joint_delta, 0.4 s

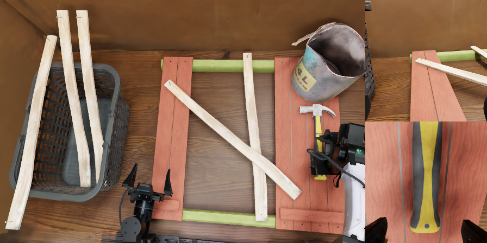R joints -14 93 70 -67 -1 -15, 283 -318 119, 3 0 -100, -2 -100 0, 65. L joints 2 1 2 -3 8 3, 243 227 195, 99 -12 -4, -13 -99 -4, 102. Camera 156 7 1128, 26 13 -96, 4 -99 -13

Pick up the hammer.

R495509482524501495499
